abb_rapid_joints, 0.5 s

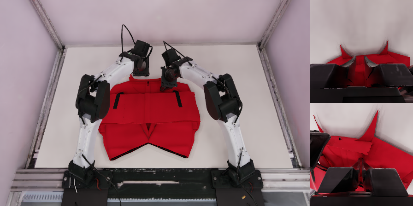R joints 29 134 107 -37 -9 31, 440 -13 33, 31 34 -89, 6 -94 -34, 0. L joints -25 132 109 -34 -10 -20, 507 88 62, 56 -7 -82, -5 -100 5, 23. Camera -170 -1 954, 49 3 -87, 0 -100 -3
T_ROB_R: MoveAbsJ [28.8,133.6,107.1,-37.4,-8.6,30.9], vmax, fine, tool0;
T_ROB_R: g_MoveTo 0.0;
T_ROB_L: MoveAbsJ [-25.4,132.4,109.0,-34.4,-10.2,-20.1], vmax, fine, tool0;
T_ROB_L: g_MoveTo 22.5;

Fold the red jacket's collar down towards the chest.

T_ROB_R: MoveAbsJ [28.9,134.1,107.0,-38.3,-7.0,30.7], vmax, fine, tool0;
T_ROB_L: MoveAbsJ [-25.7,128.2,100.0,-32.4,-13.2,-20.1], vmax, fine, tool0;
T_ROB_L: g_MoveTo 22.0;
